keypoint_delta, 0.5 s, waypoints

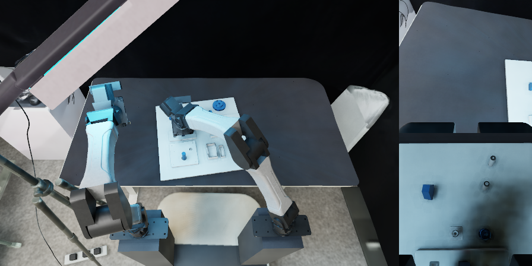R -72 885 578, -8 84 54, 99 0 14, 32. L -286 720 518, -16 70 69, 97 0 23, 0. Camera 917, 0 84 55, 100 0 0

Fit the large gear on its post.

R496461503476493502509498507 L500500499
